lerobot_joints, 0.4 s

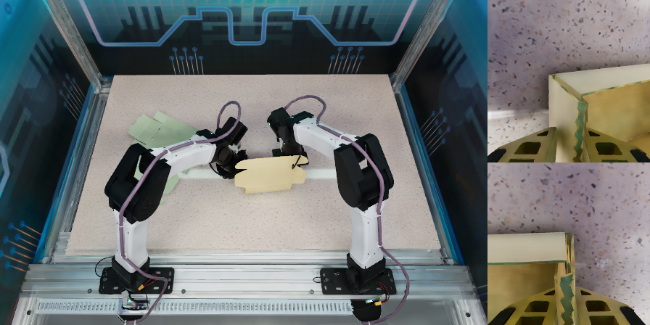R joints 28 118 85 -57 2 21, 340 -132 23, 1 -2 -100, 12 -99 3, 7. L joints -37 113 76 -33 14 -49, 326 13 35, 13 -38 -91, 14 -90 40, 17. Camera -167 7 946, 50 0 -86, 0 -100 0
{"right_j1.pos": 27.6, "right_j2.pos": 117.9, "right_j3.pos": 85.2, "right_j4.pos": -57.2, "right_j5.pos": 2.2, "right_j6.pos": 21.5, "right_grip.pos": 7, "left_j1.pos": -36.5, "left_j2.pos": 113.1, "left_j3.pos": 75.9, "left_j4.pos": -32.6, "left_j5.pos": 13.6, "left_j6.pos": -48.9, "left_grip.pos": 18}

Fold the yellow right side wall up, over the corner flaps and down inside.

{"right_j1.pos": 26.7, "right_j2.pos": 116.8, "right_j3.pos": 84.8, "right_j4.pos": -55.0, "right_j5.pos": 1.5, "right_j6.pos": 20.3, "right_grip.pos": 0, "left_j1.pos": -36.5, "left_j2.pos": 113.1, "left_j3.pos": 75.9, "left_j4.pos": -32.6, "left_j5.pos": 13.6, "left_j6.pos": -48.9, "left_grip.pos": 18}
